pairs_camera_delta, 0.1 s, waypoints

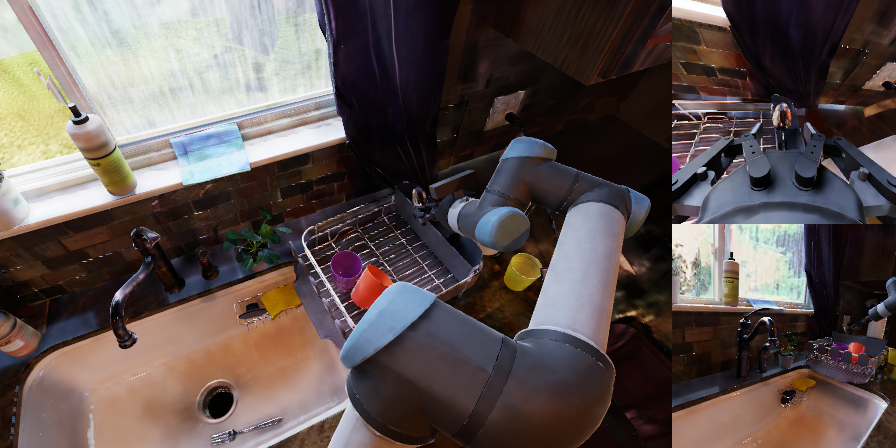R 231 -51 878, -17 -22 96, 92 -38 8, 63. Camera 861, 0 -63 -77

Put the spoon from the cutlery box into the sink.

position x=-6 y=-4 z=+16 rotation rx=-0.3 ry=-0.3 rz=+0.1 grip=+1
